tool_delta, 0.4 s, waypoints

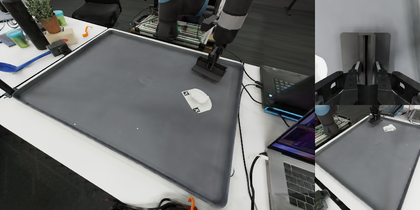R 244 345 480, -1 100 0, 63 0 77, 25. Camera 412, 2 81 59, 100 -2 0

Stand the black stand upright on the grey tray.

R638474497500500493475
